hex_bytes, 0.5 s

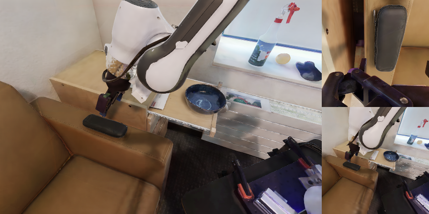R -155 396 385, -36 93 0, -33 -12 -94, 85. Camera 492, 4 71 71, 100 -5 0

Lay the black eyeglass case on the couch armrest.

80B7FF7F8800800800000
